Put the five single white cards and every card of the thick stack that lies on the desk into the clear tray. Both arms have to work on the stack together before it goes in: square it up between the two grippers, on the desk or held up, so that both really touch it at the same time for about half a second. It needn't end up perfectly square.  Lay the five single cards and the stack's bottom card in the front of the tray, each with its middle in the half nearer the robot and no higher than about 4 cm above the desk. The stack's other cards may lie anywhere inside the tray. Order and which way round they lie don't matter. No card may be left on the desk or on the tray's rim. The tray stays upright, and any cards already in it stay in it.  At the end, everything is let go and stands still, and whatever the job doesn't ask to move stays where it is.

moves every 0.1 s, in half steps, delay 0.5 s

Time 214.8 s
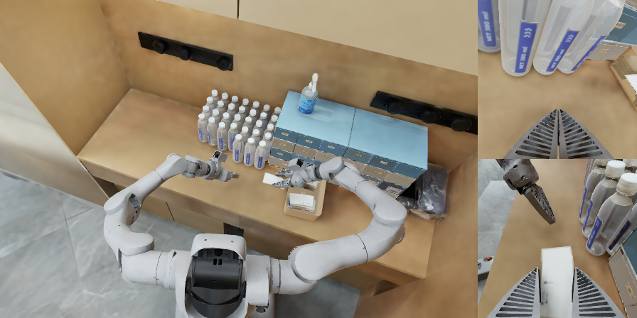C557 R553809421438575525537500593052e618712322 L508826436560575529574462445000e398738359

R564498466
R562502466500496498500
R562504464500494498500
R558520469
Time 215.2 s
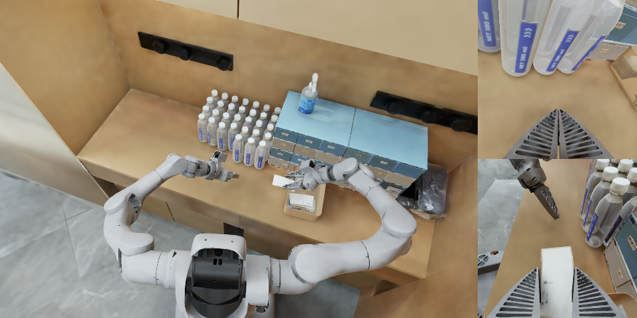C557 R564804415437575523534500594052e619712315 L508826436560575529574462445000e398738359

R552536469500496500500
R534556472498496500500
R519562483
R507548488498496500500e496500526
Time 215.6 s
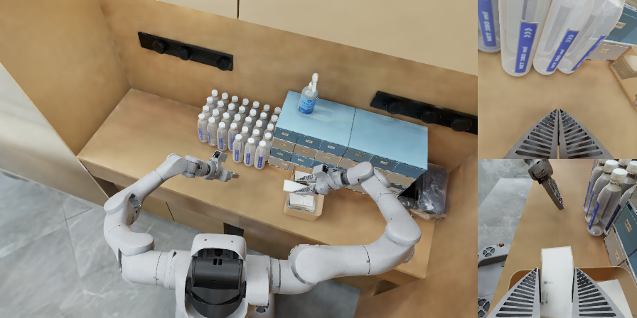C557 R576803408437575520531500595052e620714310 L508826436560575529574462445000e398738359

R501540490e496498526
R498526506
R496528506
R500530496
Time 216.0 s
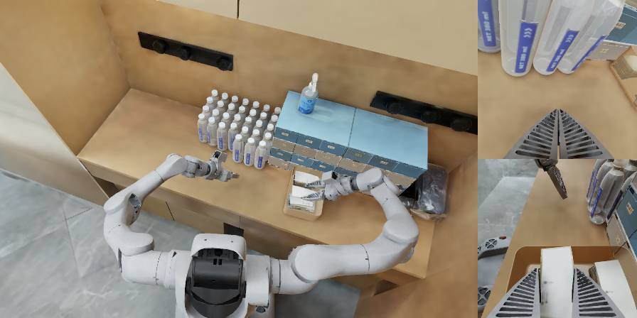C557 R585810404437575520528499596052e620715311 L508826436560575529574462445000e398738359

R500524496
R498516500
R496512502
R498510502
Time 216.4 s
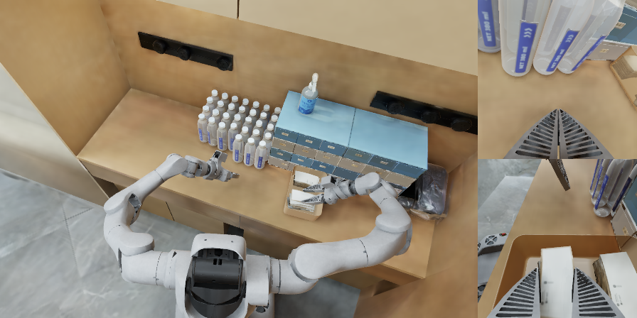C557 R585818404436575519527499596052e619716315 L508826436560575529574462445000e398738359

R498510502e497494512
R498510504e497494514
R498504508
R498500506
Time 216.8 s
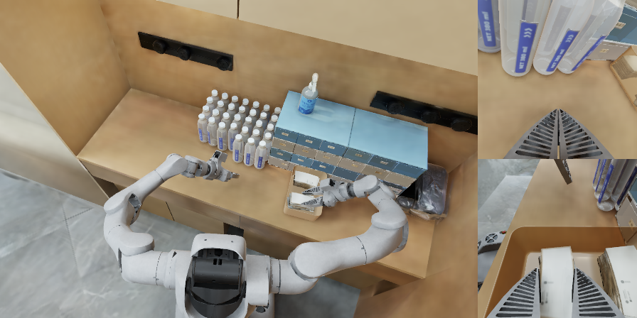C557 R586822403436575518527500596052e618718317 L508826436560575529574462445000e398738359

hold
hold
hold
R498500500500500500516
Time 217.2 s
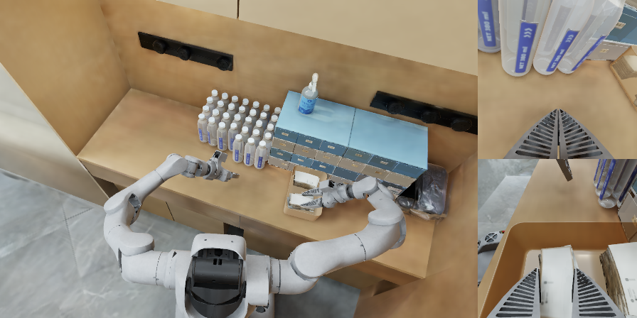C557 R585825403436575518527500596052e618718319 L508826436560575529574462445000e398738359

R498500500500500500516
R498500498500500500510
hold
hold
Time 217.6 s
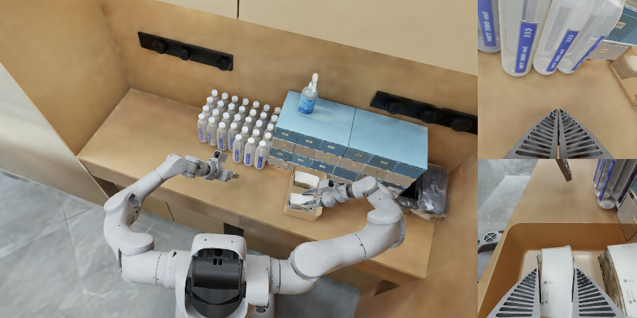C557 R585825403436575518527500596052e618718319 L508826436560575529574462445000e398738359

hold
hold
R502494498
R502484500
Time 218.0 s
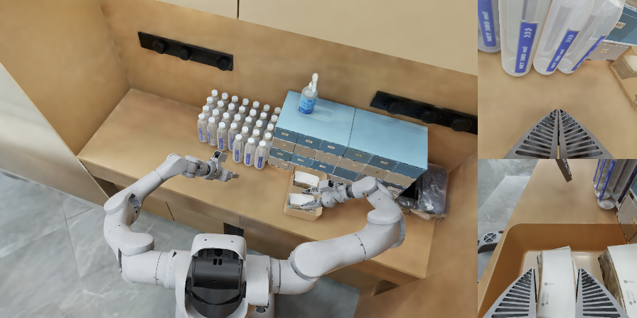C557 R585825403436575518527499596066e618718319 L508826436560575529574462445000e398738359

R500464502
R498452502
R496438508
R493432510
R489430515
R485432519e504466492
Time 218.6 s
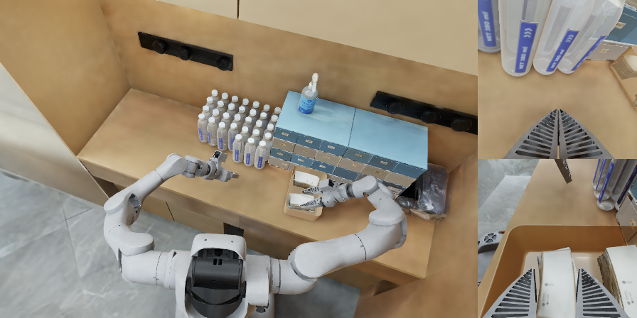C557 R585823403436575518527500596066e618716318 L508826436560575529574462445000e398738359

R483442519e502468500
R482438529
R483452523
R487468513
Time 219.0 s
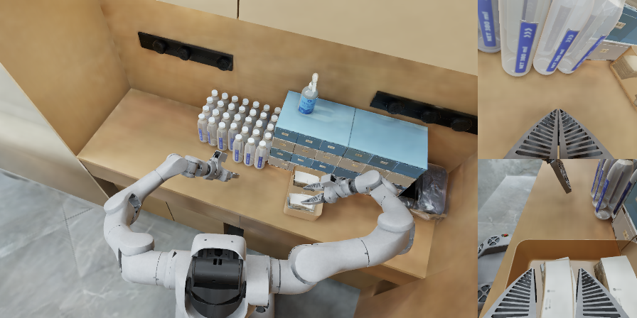C557 R584812403437575518527500596066e620712314 L508826436560575529574462445000e398738359

R492484504
R498494500
R500500498
hold
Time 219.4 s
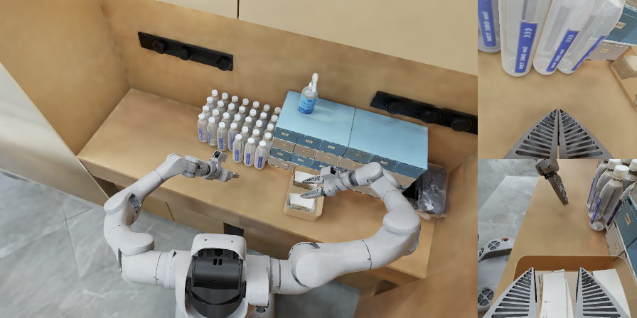C557 R581802406437575518527499596066e620707313 L508826436560575529574462445000e398738359

hold
hold
hold
hold
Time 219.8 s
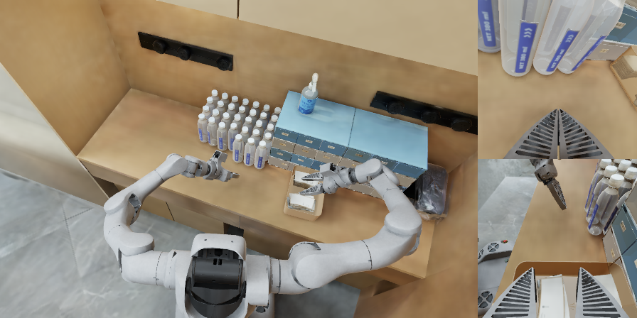C557 R580799408436575518527499596066e620706313 L508826436560575529574462445000e398738359

hold
hold
hold
hold
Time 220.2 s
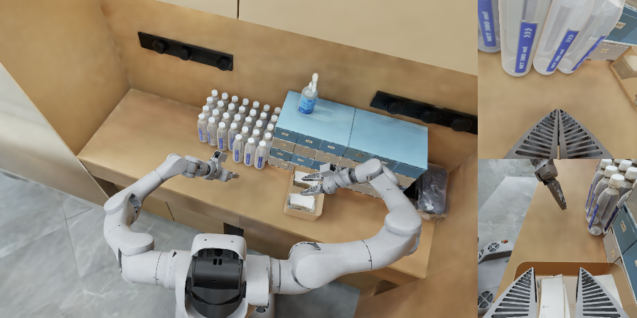C557 R580799408436575518527499596066e620706313 L508826436560575529574462445000e398738359

hold
hold
hold
hold
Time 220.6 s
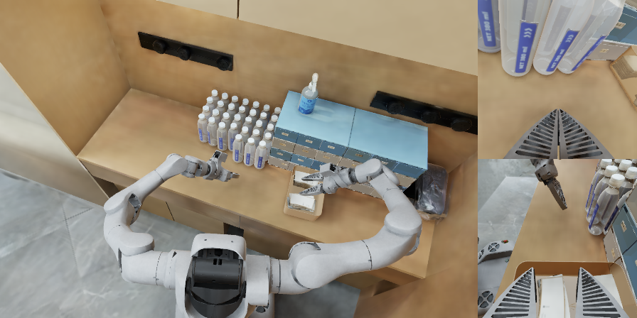C557 R580799407436575518527499596066e620706313 L508826436560575529574462445000e398738359

done
